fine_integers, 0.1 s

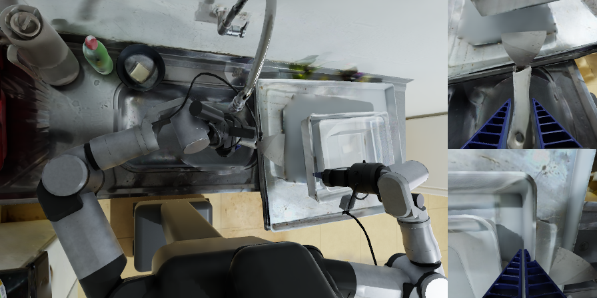R 232 -392 148, -10 15 -98, -8 99 15, 6. L 349 -120 123, -9 -77 -63, -99 12 0, 34. Camera 304 191 897, 2 -31 -95, 0 -95 31
23249,-39190,14833,1279,-30408,-2310,581,34915,-11963,12322,15723,-17794,7461,3357

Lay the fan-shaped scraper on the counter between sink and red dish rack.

23227,-39205,14813,1297,-30399,-2297,0,34861,-10556,12434,15592,-17886,7458,0
